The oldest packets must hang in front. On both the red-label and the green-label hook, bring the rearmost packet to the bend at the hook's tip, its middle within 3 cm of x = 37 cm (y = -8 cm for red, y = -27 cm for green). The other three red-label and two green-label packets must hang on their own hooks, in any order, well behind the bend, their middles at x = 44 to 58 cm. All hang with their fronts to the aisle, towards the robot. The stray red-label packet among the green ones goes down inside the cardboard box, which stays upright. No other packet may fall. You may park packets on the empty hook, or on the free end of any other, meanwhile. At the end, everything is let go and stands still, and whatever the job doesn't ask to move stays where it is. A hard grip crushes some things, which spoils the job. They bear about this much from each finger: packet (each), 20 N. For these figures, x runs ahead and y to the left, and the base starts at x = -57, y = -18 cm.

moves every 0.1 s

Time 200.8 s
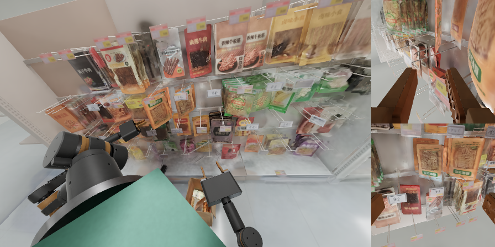C539 R509642338474495596403501474072e530636191 L417618412585491552448500586020e352610298 E549543

L473497543e502501544
L477493536e502499537
L485493524e502499525
L495497510e501499510
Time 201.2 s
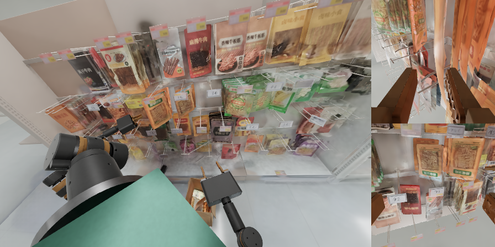C539 R509642338474495596403501474072e530636191 L407616427585491551448500586020e353609314 E549543

L500500502
hold
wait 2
L504499504
L508499508
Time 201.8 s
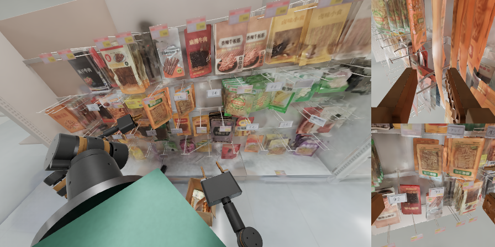C539 R509642338474495596403501474072e530636191 L408615428585491552448500586020e353610315 E549543

L510498510
L510498510
L509498509
L506499506
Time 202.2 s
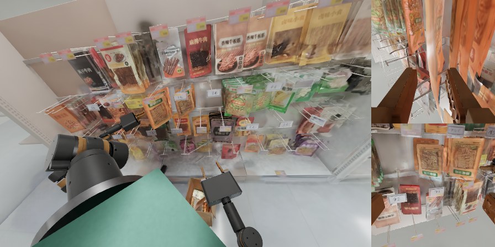C539 R509642338474495596403501474072e530636191 L412615432585491551448500586020e354610318 E549543

L506499504
L508499505
L508499505
L507499504
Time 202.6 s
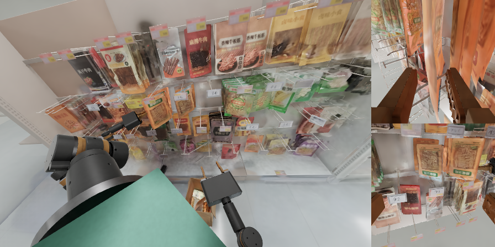C539 R509642338474495596403501474072e530636191 L415614434585491552448500586020e355610320 E549543

L507499504
L506499503
L505499503
L505499503
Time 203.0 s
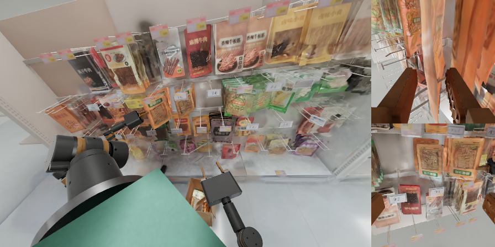C539 R509642338474495596403501474072e530636191 L417614435585491552448500586020e355611321 E549543

L504499502
L504499502
L503499502
L503500501501500500493
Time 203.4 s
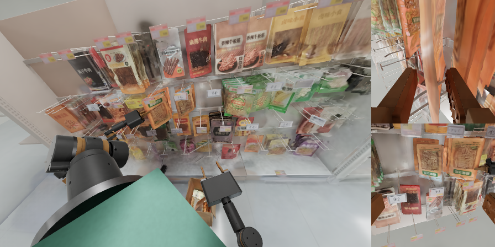C539 R509642338474495596403501474072e530636191 L419614436585491551448499586018e356611322 E549543

L503500501501500500493
L503499501
L503499500
L503500500
